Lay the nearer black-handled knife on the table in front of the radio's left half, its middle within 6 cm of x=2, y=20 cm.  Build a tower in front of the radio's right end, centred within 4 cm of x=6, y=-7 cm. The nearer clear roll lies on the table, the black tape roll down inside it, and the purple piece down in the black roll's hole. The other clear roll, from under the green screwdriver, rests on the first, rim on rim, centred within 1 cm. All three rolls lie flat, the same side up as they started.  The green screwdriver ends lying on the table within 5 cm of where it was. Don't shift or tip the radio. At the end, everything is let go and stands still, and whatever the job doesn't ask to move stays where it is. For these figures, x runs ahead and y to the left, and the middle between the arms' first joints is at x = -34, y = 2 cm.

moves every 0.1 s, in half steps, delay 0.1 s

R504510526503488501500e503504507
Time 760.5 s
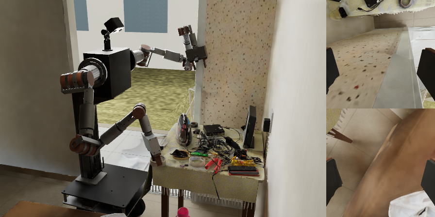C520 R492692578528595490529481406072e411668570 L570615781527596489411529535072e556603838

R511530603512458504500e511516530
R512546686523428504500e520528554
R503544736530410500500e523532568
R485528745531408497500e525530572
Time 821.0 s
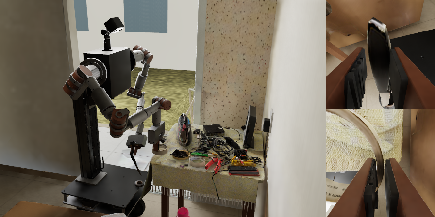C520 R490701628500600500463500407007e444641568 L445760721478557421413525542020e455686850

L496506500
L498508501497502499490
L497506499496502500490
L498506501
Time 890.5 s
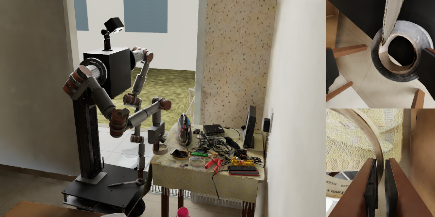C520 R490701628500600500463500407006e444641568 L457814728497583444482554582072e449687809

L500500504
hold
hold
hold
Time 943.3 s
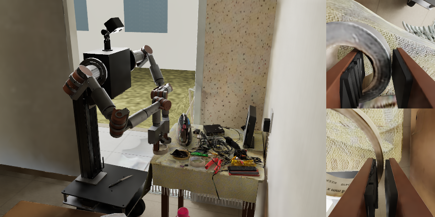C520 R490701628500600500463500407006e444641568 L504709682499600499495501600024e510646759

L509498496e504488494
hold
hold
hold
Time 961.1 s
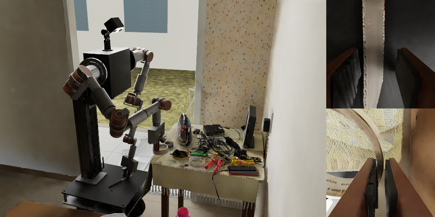C520 R490701628500600500463500407006e444641568 L427825748475594477428498570031e454686799

L500500500500500500500
L497500503
hold
hold
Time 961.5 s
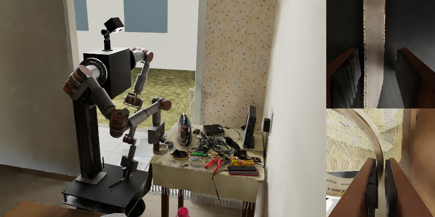C520 R490701628500600500463500407006e444641568 L427825748475594477428498569031e454686799

L500500500500500500495
L500500500500500500495
L500500500500500500495
L500500500500500500495
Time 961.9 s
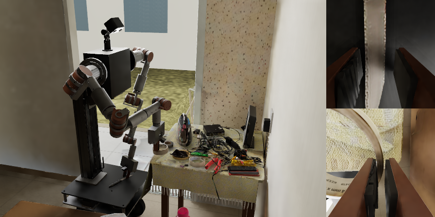C520 R490701628500600500463500407006e444641568 L427825748475594477428498569027e454686799

L500500500500500500495
L500500500500500500495
L500500500500500500495
L500500500500500500495
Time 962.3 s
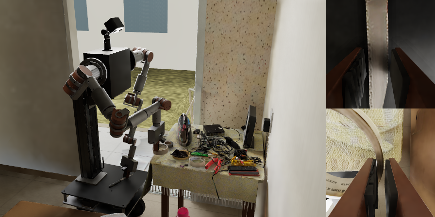C520 R490701628500600500463500407006e444641568 L427825748475594477428498569021e454686799

L500500500500500500495
L500500500500500500495
L500500500500500500495
L500500500500500500508
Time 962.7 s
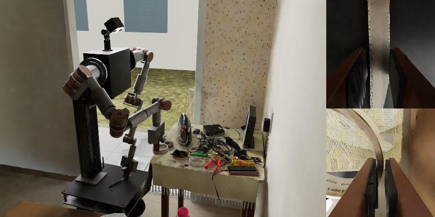C520 R490701628500600500463500407006e444641568 L427825748475594477428498569019e454686799

hold
hold
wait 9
L502498499
L501494502
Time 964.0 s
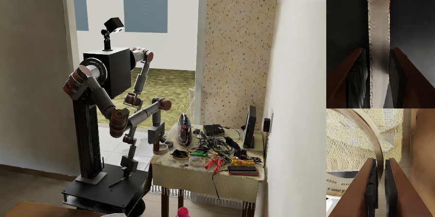C520 R490701628500600500463500407006e444641568 L427824747475594476428498569019e454686800

L503496507
L505498513500496500500
L506498511
L504500509500498500500
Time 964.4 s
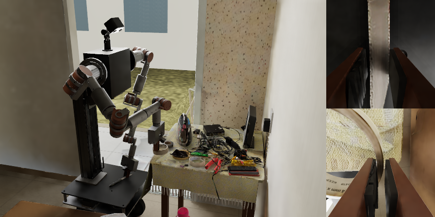C520 R490701628500600500463500407006e444641568 L428824749475594476427498568019e453687805

L504500509500496500500
L504500509e510506522
L504500509498498501500e511506519
L505500509
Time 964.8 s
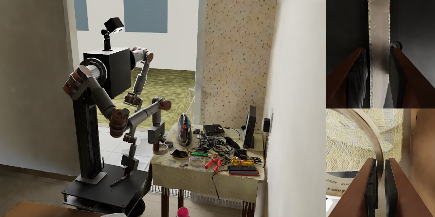C520 R490701628500600500463500407006e444641568 L429824751476594476425498566019e453688809

L506498504500498500500
L502498506
L500500504
L502500506500498500500
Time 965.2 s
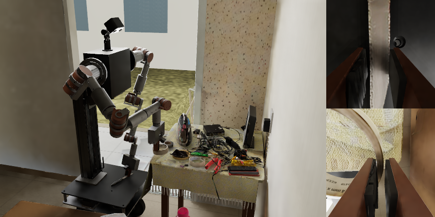C520 R490701628500600500463500407006e444641568 L430824752476594474425499566019e454689811

L501498504
L500498504
L501498504
L501500504500498500500
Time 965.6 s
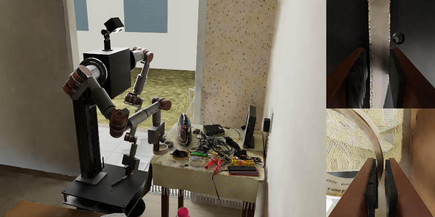C520 R490701628500600500463500407006e444641568 L430824753477594474424499565019e454689813

L501500504
L501498504
L501498504500498500500
L501500504
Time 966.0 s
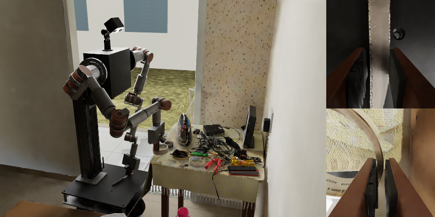C520 R490701628500600500463500407006e444641568 L431824753477594474423499564019e453689814

L501500504
L502498506500498500500
hold
hold
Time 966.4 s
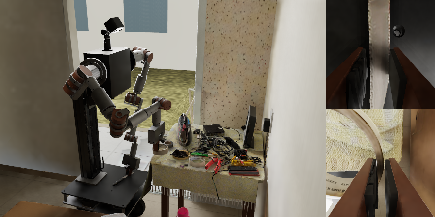C520 R490701628500600500463500407006e444641568 L431824754478594473423500563019e453689815

hold
hold
hold
hold
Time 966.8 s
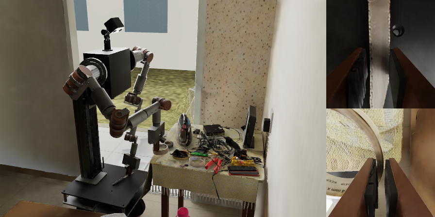C520 R490701628500600500463500407006e444641568 L431824754478594473422500563019e453689816

L502500512500496500500
L507500523500492500500
L507502529500490500500
L508502527500490500500
L506500528500490500500
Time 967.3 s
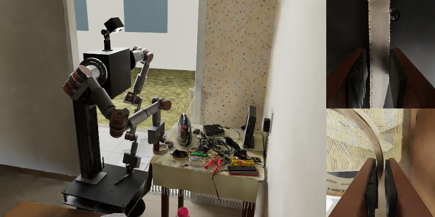C520 R490701628500600500463500407006e444641568 L433824759479594472419499559019e451689821

L508500527500490500500
L507500529500490500500
L506500528500490500500
L506502528500490500500e500498528
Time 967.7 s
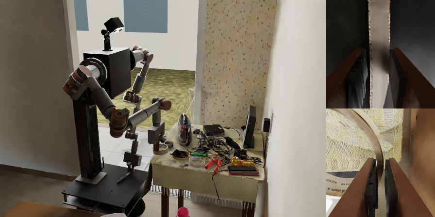C520 R490701628500600500463500407006e444641568 L434824765482594471415500552019e449689828

L508500527500492500500e502498527
L507500529502494499500
L506500528500492500500
L505500526500492500500
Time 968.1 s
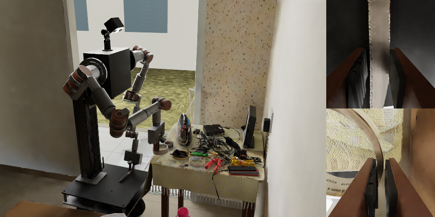C520 R490701628500600500463500407006e444641568 L436824770484594470412500547019e448688833

L505502526500494500500
L506500521501496502500
L505500519503496501500
L504500516500496500500
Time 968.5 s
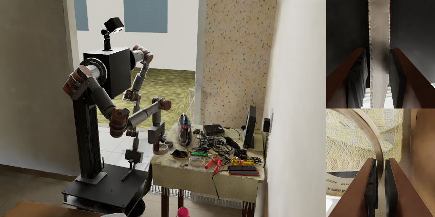C520 R490701628500600500463500407006e444641568 L437824775485594469409499543019e447688837

L502500516500496500500
L504500516500496500500
L503500514
L504500511500498500500
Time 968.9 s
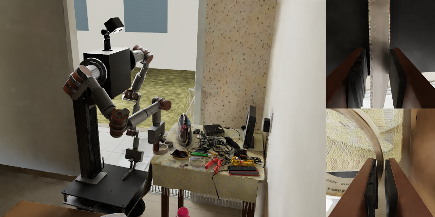C520 R490701628500600500463500407006e444641568 L438824779486594469408499540019e446687840

L504500509500496500500
L501500508
L501500508
L503500507
